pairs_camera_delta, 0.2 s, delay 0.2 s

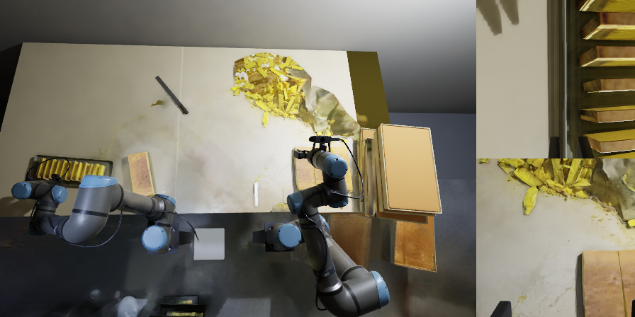R 312 -32 1215, -6 -22 97, 100 0 6, 88. L -953 147 1458, -10 2 99, 8 -100 3, 17. Camera 1566, 6 -28 -96

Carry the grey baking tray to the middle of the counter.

L: position x=-1 y=+1 z=+17 rotation rx=-0.4 ry=+3.5 rz=+0.3 grip=-1
